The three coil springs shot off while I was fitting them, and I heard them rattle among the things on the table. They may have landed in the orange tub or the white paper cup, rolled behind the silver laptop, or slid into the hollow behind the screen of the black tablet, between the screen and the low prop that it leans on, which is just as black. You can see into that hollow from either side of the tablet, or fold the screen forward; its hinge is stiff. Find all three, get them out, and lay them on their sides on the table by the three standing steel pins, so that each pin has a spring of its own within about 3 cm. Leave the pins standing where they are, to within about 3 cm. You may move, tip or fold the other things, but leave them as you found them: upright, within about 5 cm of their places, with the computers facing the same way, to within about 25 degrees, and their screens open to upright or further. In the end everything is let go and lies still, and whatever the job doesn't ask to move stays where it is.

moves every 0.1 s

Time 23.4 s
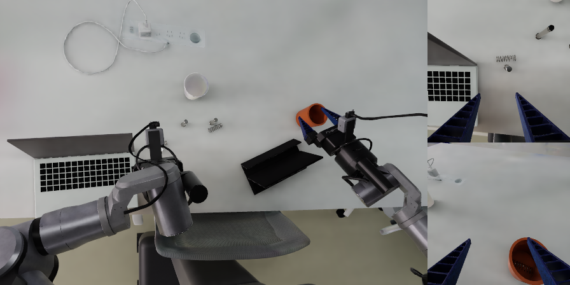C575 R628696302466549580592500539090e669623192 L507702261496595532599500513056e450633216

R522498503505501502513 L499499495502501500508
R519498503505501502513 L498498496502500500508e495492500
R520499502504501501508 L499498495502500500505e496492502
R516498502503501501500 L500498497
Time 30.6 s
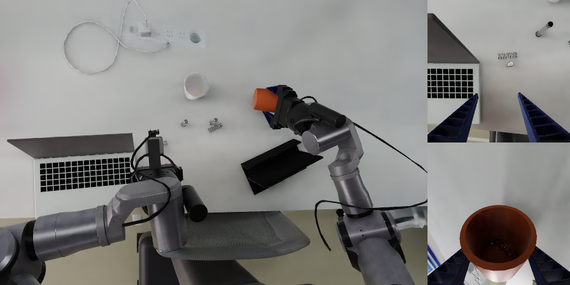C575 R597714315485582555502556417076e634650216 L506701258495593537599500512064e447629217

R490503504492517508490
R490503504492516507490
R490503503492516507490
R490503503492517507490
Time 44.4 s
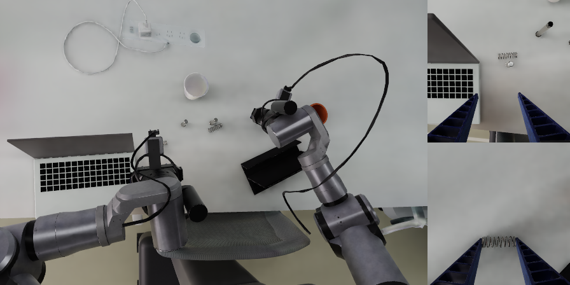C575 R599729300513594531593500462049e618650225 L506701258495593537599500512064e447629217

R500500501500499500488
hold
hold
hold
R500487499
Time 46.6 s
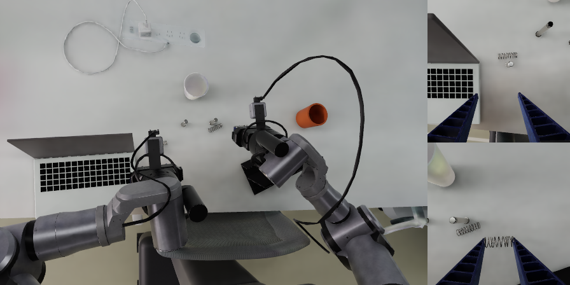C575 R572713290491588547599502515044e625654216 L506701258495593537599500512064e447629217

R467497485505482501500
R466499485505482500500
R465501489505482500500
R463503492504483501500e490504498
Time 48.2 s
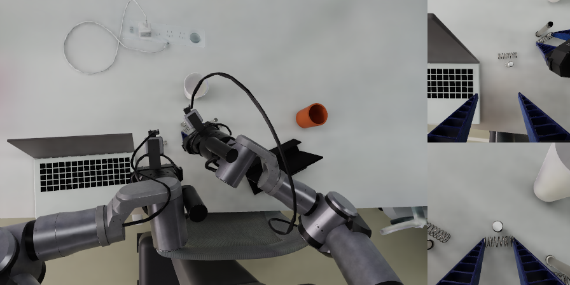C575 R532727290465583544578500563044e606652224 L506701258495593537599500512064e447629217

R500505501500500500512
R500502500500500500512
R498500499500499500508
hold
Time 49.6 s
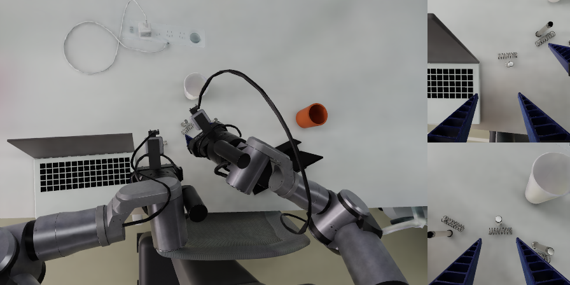C575 R534713287465583543578500563056e613650225 L506701258495593537599500512064e447629217

Re503497503
hold
hold
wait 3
R508496494
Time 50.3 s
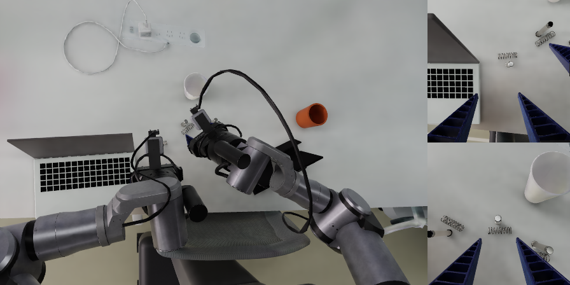C575 R535713286465583544578500563056e614650226 L506701258495593537599500512064e447629217

R516492487
R522488481
R524485479
R525485479
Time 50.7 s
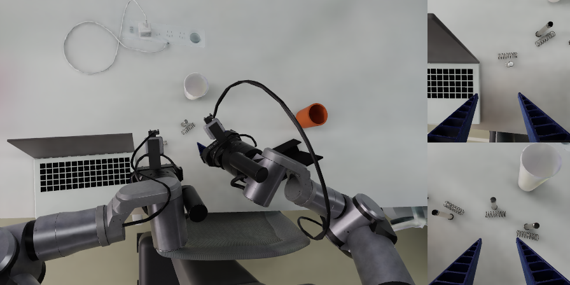C575 R544708279465583544578499563056e624650222 L506701258495593537599500512064e447629217

R515491487
R515490486
R521487481
R526486478
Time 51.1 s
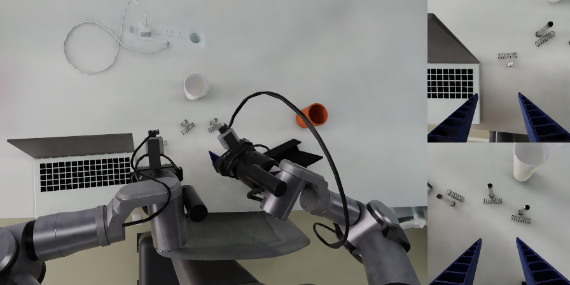C575 R552703272465583544578499563056e633649218 L506701258495593537599500512064e447629217

R515491487
R515490487
R522487482
R526486478e525495480
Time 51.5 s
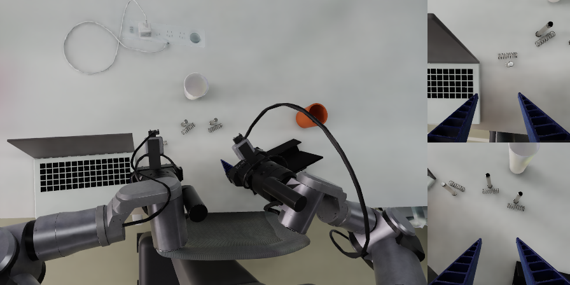C575 R560698266465583544578499563056e641647214 L506701258495593537599500512064e447629217

R515491486e514499486
R516491486
R523488483
R528486479500499499500
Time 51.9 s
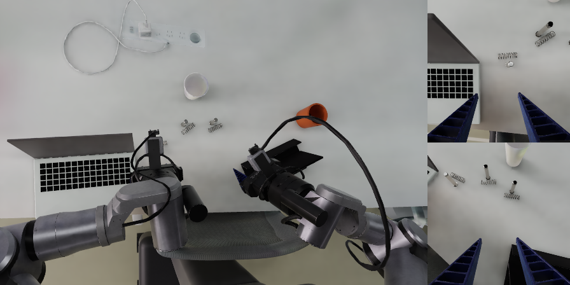C575 R568694259465583543577499563056e649643208 L506701258495593537599500512064e447629217

R516491487
R518493490501494497500
R527493488501489494500
R524494491501491495500
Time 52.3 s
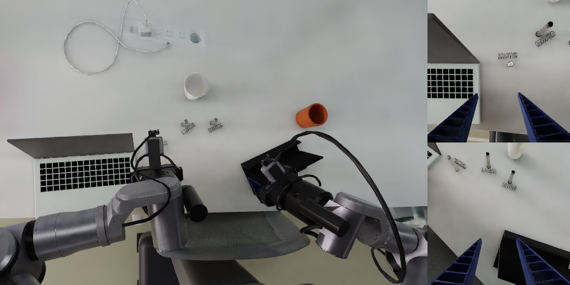C575 R577691254466585541570495571056e658635204 L506701258495593537599500512064e447629217

R519497496501490494500
R520500497502486492500
R521500501502484491493
R519501501502484491493
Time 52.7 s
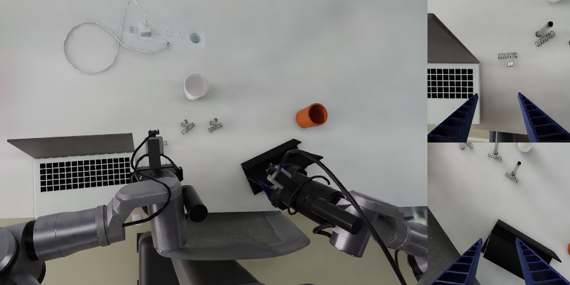C575 R584691252467587535555488582054e664627203 L506701258495593537599500512064e447629217

R519502503502485491500e507484500
R519503501501485491500
R520502503502485491500
R520502503502485491500
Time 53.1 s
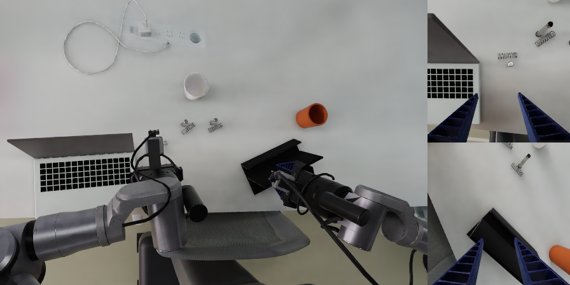C575 R592692252471591531533479592050e667620203 L506701258495593537599500512064e447629217

R520503501502485491500
R519503502502485491500
R519503501501484491500
R519503502502484491500
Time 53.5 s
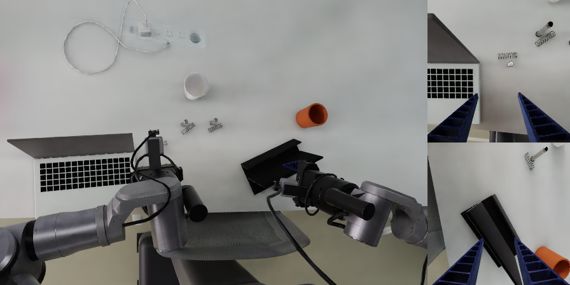C575 R600693252477594526503474596050e669613203 L506701258495593537599500512064e447629217

R520503502502485491500
R520503501502485491500
R518502502502486491500
R515502501501488492500
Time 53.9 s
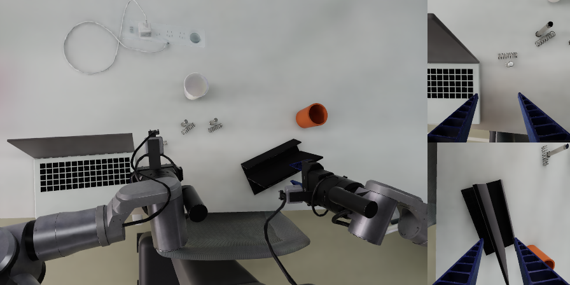C575 R607694253483596524479473594050e670608203 L506701258495593537599500512064e447629217

R513502501501491494500
R508501501500496497500
R506501501500496498484
R506501501501495497484
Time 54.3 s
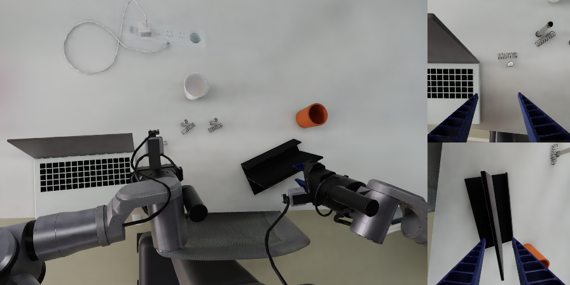C575 R610694253486596523470473592044e670607203 L506701258495593537599500512064e447629217

R507501501501495497490
R507501500500495497500
R507501500500495497500
R507501501501495497500
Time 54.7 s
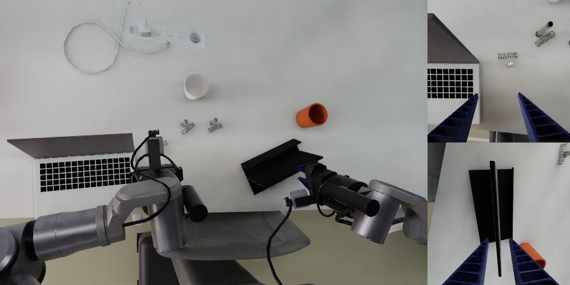C575 R613695253489597523461474589034e671605202 L506701258495593537599500512064e447629217

R504501502501497498500
R502500501
hold
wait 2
R499513502
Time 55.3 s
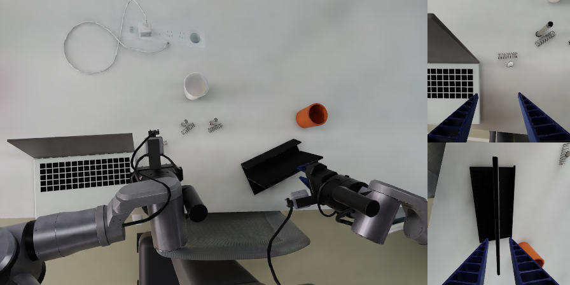C575 R614696253489596524459474588034e671606202 L506701258495593537599500512064e447629217

R497527504
R496533502498501500487
R497530503498501500487
R499517503499501500471
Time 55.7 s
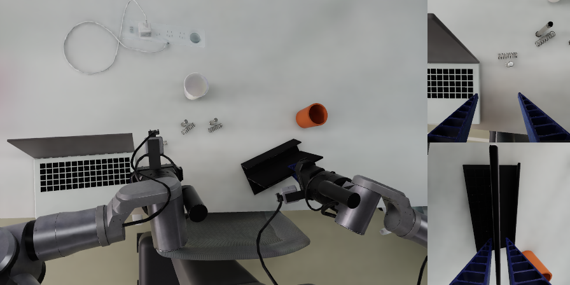C575 R612706255490597523460474588023e668614204 L506701258495593537599500512064e447629217

R500507500500500500477
R500501500500500500490
R500501499500500500493
R500501499500500500493
R500501499500500500493
R499501501497500499493
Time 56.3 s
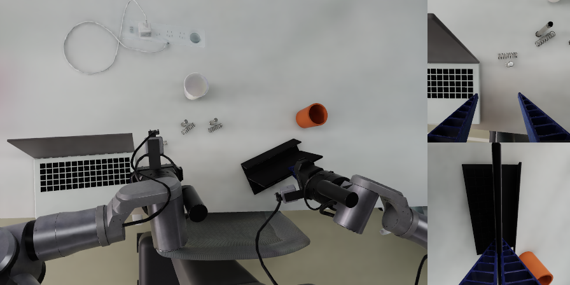C575 R612707256490597523460475588007e668616205 L506701258495593537599500512064e447629217

R498500502494500497493
R497500505490500495493
R496500507488500494493
R496500509487500494493
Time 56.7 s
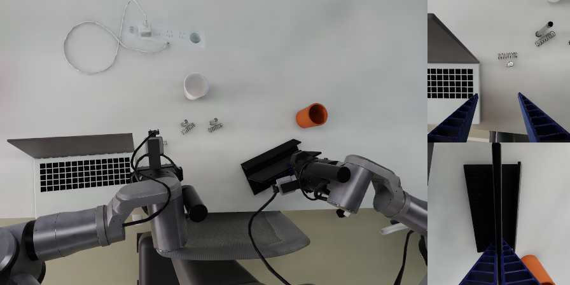C575 R611706258496600509458490590007e662619214 L506701258495593537599500512064e447629217

R496501509487500494493
R496501509487501494493
R496502509487501494493e473499532
R497502509487500494493e471496532
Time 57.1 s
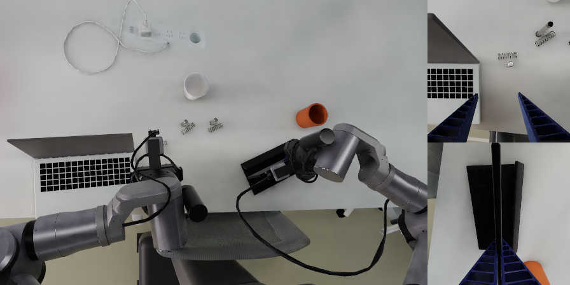C575 R609706262504599490459511590007e652622226 L506701258495593537599500512064e447629217

R497503509487500493493
R498503507490501495493
R499502505493501496493
R500501503496500498514e489489512
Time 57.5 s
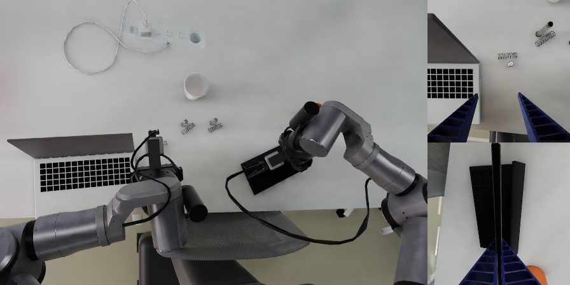C575 R608707264510597477460525588008e642622234 L506701258495593537599500512064e447629217

R500500501498500499505e496486509
R501494502500500499522
R500488504501501499516
R498474507501500500511
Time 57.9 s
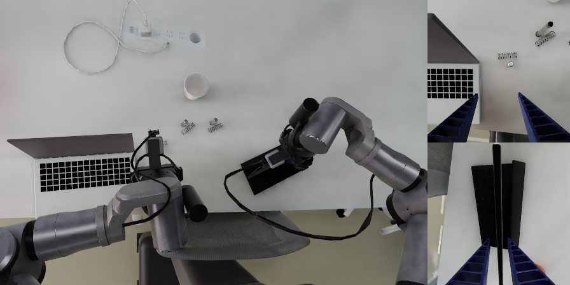C575 R608704265511596476460526588029e642616237 L506701258495593537599500512064e447629217

R495462510
R497455507504500502526e510467502
R499455501507500503526e520463495
R503458497509499503539
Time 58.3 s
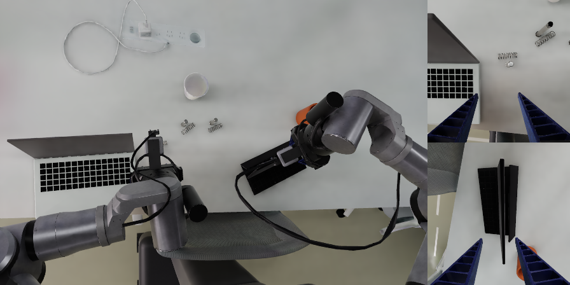C575 R608687266508598482460520590059e646606236 L506701258495593537599500512064e447629217

R501461494510499504526
R500477497506499503514
R498492499
hold
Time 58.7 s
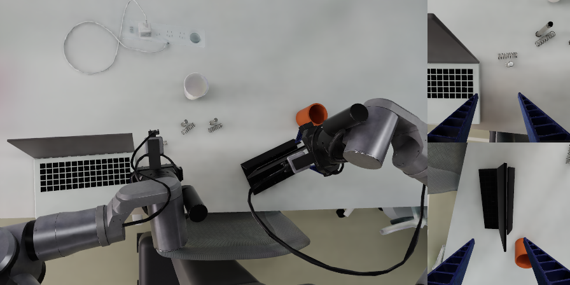C575 R608679265506599489459513590079e652600233 L506701258495593537599500512064e447629217

hold
hold
hold
hold
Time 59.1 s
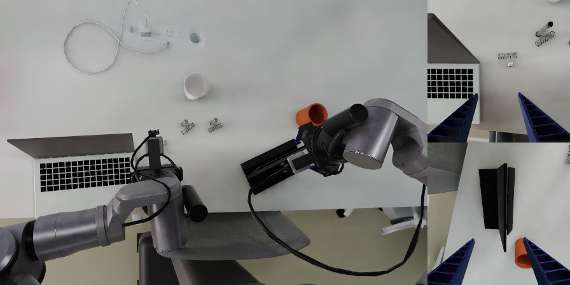C575 R608679265505599489459512590079e652600233 L506701258495593537599500512064e447629217

hold
hold
hold
hold
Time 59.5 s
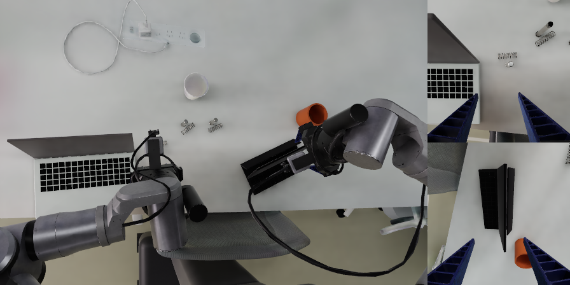C575 R608679265505599489459512590079e652600233 L506701258495593537599500512064e447629217

hold
hold
hold
hold
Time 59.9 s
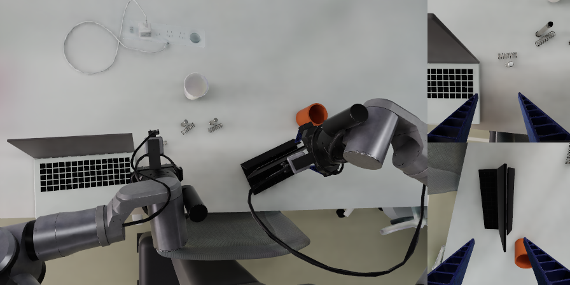C575 R608679265505599489459512590079e652600233 L506701258495593537599500512064e447629217

done
